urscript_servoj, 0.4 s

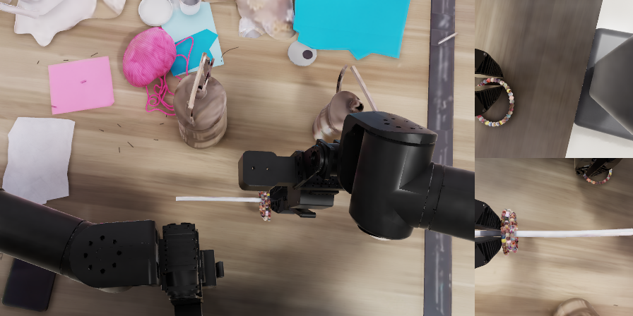R joints -101 -46 105 -126 -51 54 38, 359 -73 79, -5 30 -95, 99 17 0, 7. L joints -71 41 -103 -140 -32 24 -87, 219 54 14, 0 1 -100, -21 98 0, 9. Camera 147 -30 974, 29 4 -96, 13 -99 0
servoj([-1.7592, -0.7967, 1.8366, -2.1920, -0.8962, 0.9450, 0.6580]) # right
rq_move(236) # right
servoj([-1.2430, 0.7178, -1.7932, -2.4448, -0.5597, 0.4178, -1.5123]) # left
rq_move(230) # left

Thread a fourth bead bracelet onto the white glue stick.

rq_move(255) # right
servoj([-1.2851, 0.8104, -1.6998, -2.5187, -0.4553, 0.3661, -1.4848]) # left
rq_move(255) # left
